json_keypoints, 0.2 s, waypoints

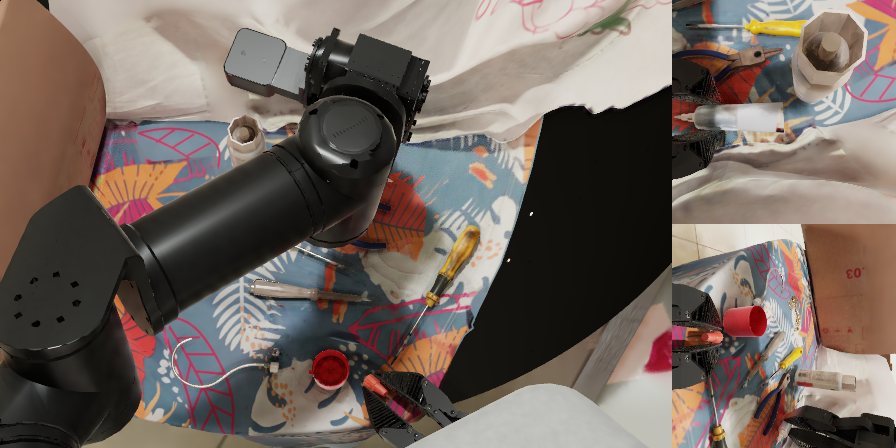R 241 -15 17, 74 57 -37, 61 -79 -1, 13. L 473 -39 22, 3 5 -100, 84 -54 0, 24. Camera 150 47 1088, 24 -5 -97, -21 -98 0
{"right": {"points": [152.7, -82.5, 61.9, 231.0, -1.5, 17.3, 251.0, -27.7, 17.1]}, "left": {"points": [469.2, -44.5, 141.9, 491.7, -50.5, 22.2, 454.8, -26.9, 22.1]}}

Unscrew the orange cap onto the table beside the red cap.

{"right": {"points": [152.9, -81.5, 57.7, 232.2, -1.7, 13.2, 250.2, -25.2, 13.1]}, "left": {"points": [468.7, -43.8, 136.0, 489.2, -48.4, 16.2, 455.7, -27.0, 16.2]}}
